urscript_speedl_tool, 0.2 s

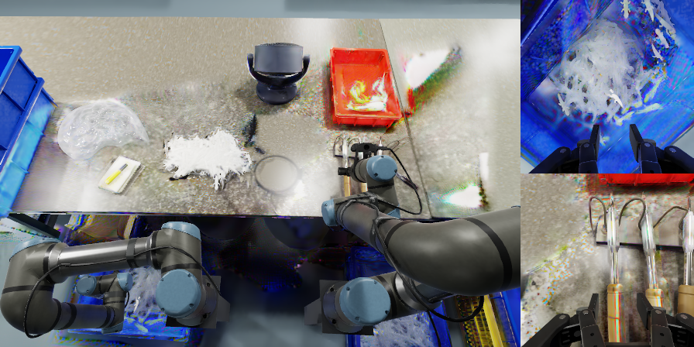R 342 998 535, 2 89 45, 100 0 -5, 52. L -696 1533 159, 1 100 0, 66 0 -75, 40. Camera 1813, -1 88 47, 100 1 0

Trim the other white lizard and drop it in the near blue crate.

speedl(in_tool([0.000, 0.000, 0.001, 0.00, 0.00, 0.00]), a=5) # right
rq_move(104) # right
speedl(in_tool([-0.002, -0.001, -0.002, 0.00, 0.00, 0.00]), a=5) # left
rq_move(140) # left
